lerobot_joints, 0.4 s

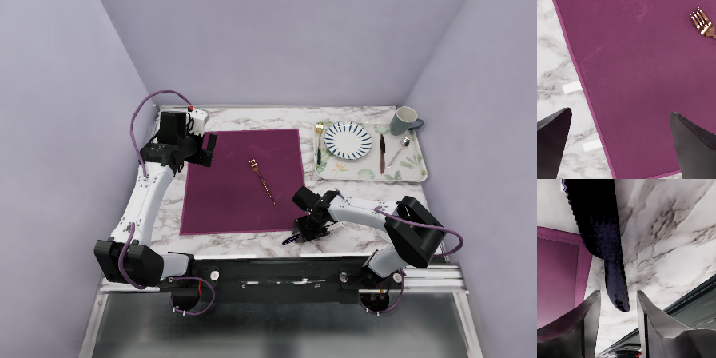R joints 48 89 44 -41 -7 119, 138 -71 16, -5 14 -99, -94 -33 0, 31. L joints -7 75 76 -44 4 10, 345 264 238, 71 -14 -69, -27 -96 -8, 85. Camera -158 32 947, 49 0 -87, 1 -100 0
{"right_j1.pos": 47.9, "right_j2.pos": 88.8, "right_j3.pos": 44.4, "right_j4.pos": -41.0, "right_j5.pos": -6.5, "right_j6.pos": 118.9, "right_grip.pos": 36, "left_j1.pos": -7.1, "left_j2.pos": 75.2, "left_j3.pos": 75.5, "left_j4.pos": -44.1, "left_j5.pos": 3.6, "left_j6.pos": 9.9, "left_grip.pos": 100}

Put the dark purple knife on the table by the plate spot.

{"right_j1.pos": 47.7, "right_j2.pos": 90.5, "right_j3.pos": 43.5, "right_j4.pos": -38.9, "right_j5.pos": -6.2, "right_j6.pos": 118.7, "right_grip.pos": 36, "left_j1.pos": -7.1, "left_j2.pos": 75.2, "left_j3.pos": 75.5, "left_j4.pos": -44.1, "left_j5.pos": 3.6, "left_j6.pos": 9.9, "left_grip.pos": 100}
